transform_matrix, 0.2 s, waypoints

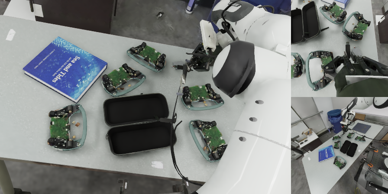R 676 -224 71, 6 49 -87, 99 -14 -1, 18. Camera 10 199 888, 52 -23 -82, -13 -97 18
matrix: 0.122 0.991 0.061 0.676 0.860 -0.136 0.492 -0.224 0.496 -0.007 -0.869 0.071; gripper: 0.018

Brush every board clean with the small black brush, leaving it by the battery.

matrix: 0.118 0.991 0.064 0.678 0.860 -0.134 0.492 -0.224 0.497 -0.003 -0.868 0.048; gripper: 0.000
